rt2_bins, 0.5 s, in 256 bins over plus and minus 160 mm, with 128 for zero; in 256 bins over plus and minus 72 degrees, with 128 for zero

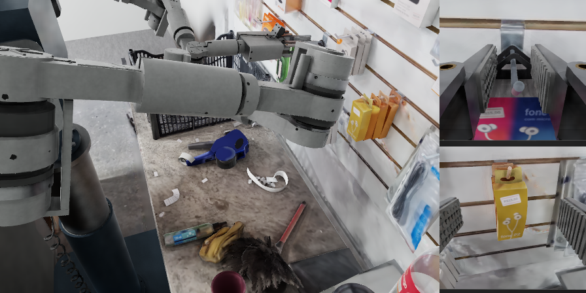R 537 -210 507, 96 -21 -17, -21 -98 1, 74. L 650 71 492, 99 0 -10, 0 -100 3, 27. Camera 129 -697 968, 23 67 -70, 95 -32 0

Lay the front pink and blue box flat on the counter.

0 128 128 128 128 128 128 14 110 128 131 128 128 128 180
